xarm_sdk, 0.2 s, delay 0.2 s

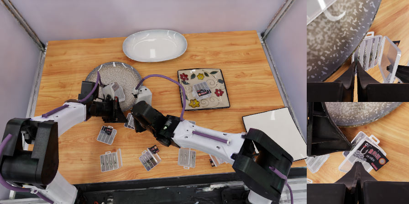R 298 106 57, 55 48 -68, 40 -87 -30, 0. L 316 154 16, 21 -66 -72, -18 -75 63, 0. Camera 50 43 795, 40 -1 -91, -2 -100 0
right.set_servo_cartesian([297.6, 106.0, 57.2, -156.6, -41.9, 8.4])
right.set_gripper_position(0)
left.set_servo_cartesian([315.6, 154.3, 16.3, 138.8, -16.0, 0.4])
left.set_gripper_position(0)

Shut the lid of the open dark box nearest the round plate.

right.set_servo_cartesian([298.2, 119.7, 52.8, -169.0, -45.6, 21.3])
left.set_servo_cartesian([310.4, 158.7, 8.7, 140.1, -14.5, 0.1])
